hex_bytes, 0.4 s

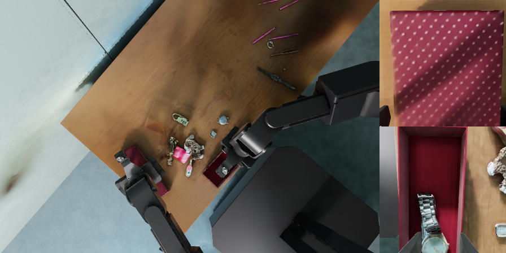R 124 911 2, -21 95 -23, -74 0 68, 31. L -152 965 -49, -19 94 28, 81 -1 59, 86. Camera 981, 0 100 9, 100 0 0

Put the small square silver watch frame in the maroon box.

781B2884C82454E7659E1800800800800800800212
